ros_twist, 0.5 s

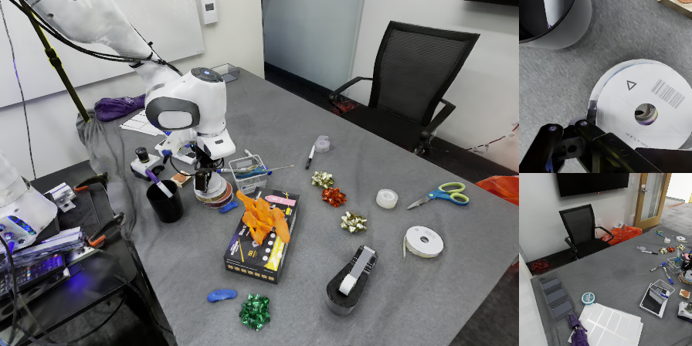R 454 -164 56, -12 14 -98, 73 69 1, 82. Camera 255 -751 616, 41 63 -66, 81 -59 -5

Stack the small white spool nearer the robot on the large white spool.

twist: {linear: {x: -0.001, y: 0.000, z: 0.001}, angular: {x: 0.00, y: 0.00, z: 0.00}}
gripper: {position: 0.088}
